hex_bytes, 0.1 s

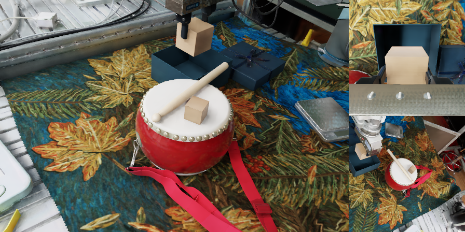R 68 302 630, 0 100 0, 72 1 69, 59. Camera 445, 4 67 74, 100 -6 0

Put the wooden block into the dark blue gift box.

8007FF84B80080080094C
